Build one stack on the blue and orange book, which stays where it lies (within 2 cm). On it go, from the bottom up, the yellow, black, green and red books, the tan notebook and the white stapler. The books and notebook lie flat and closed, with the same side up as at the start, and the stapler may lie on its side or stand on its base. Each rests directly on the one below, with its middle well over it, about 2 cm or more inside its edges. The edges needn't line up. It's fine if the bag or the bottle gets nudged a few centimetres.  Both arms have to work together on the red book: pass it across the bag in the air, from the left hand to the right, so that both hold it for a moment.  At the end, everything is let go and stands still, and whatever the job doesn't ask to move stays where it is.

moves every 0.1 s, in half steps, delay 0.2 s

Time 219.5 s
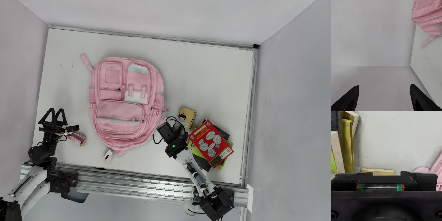C587 R516783238510597521404503529050 L383745265520497598500600503078

R492538517508504500500
R492538517508504500500
R494536516506504500500
R494532514506504500500
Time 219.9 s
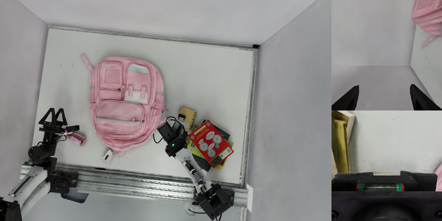C587 R516788238510597521404503529050 L383745265520497598500600503078

R496522514506504500500
R496522514506504500500
R497522513506504500500
R497528511506504500500
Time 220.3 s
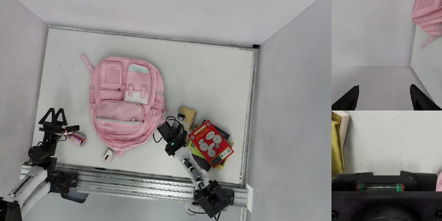C587 R516791238509597522404503529050 L383745265520497598500600503078

R498524509506504498500
R496520509506504498500
R497516511506504500500
R497512511506504500500
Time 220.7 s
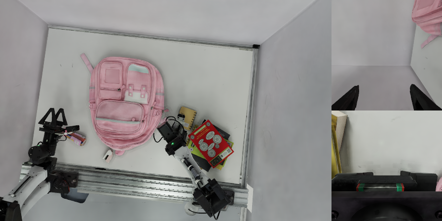C587 R516793238509597522404502529050 L383745265520497598500600503078

R499512511504504499500
R498510509
R498510509
R496508509504504499500
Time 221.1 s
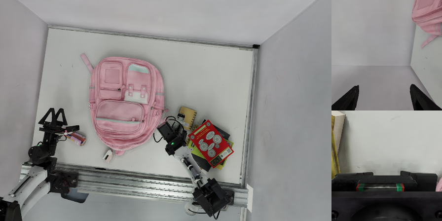C587 R515794239509597522404502529050 L383745265520497598500600503078

R496506509506504498500
R498502509504504501500
R498498509
R499500504
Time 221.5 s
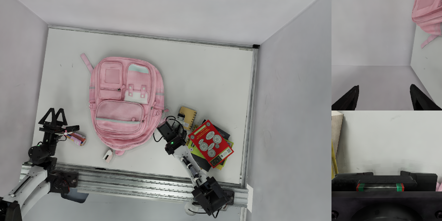C587 R516795239510597523405503530050 L383745265520497598500600503078

hold
hold
hold
hold
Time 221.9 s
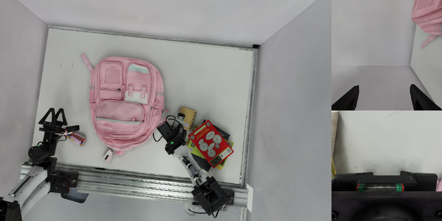C587 R515795240510597524405502531050 L383745265520497598500600503078

R502498508
R502496514
R502496520
R502494529
R505494534
R508494537
R511494538
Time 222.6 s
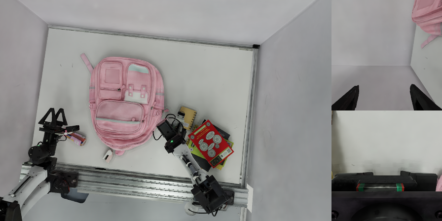C587 R515795242509597524405501532050 L383745265520497598500600503078

R512494542498494499500
R514494548498494499500
R515494552498494499500
R514494558496494499500
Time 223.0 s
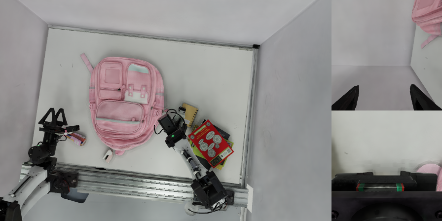C587 R516795249510596525406501534050 L383745265520497598500600503078

R515494560496494499500
R515494562496492499500
R515496560494492500500
R513496546494492500500
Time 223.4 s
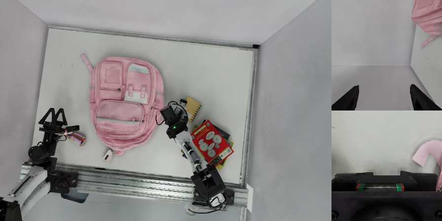C587 R518795259510596526406501534050 L383745265520497598500600503078

R510494535492492500500
R505494519492492500500
R504496513492492502500
R504498505492492502500
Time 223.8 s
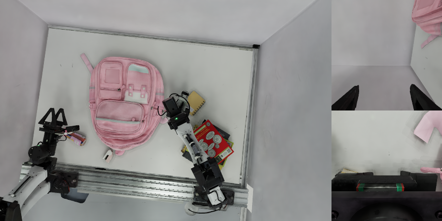C587 R520795268511596527406502534050 L383745265520497598500600503078

R502496501494494502500
R501496489494494502500
R496496480495494504500
R497478474495494504500
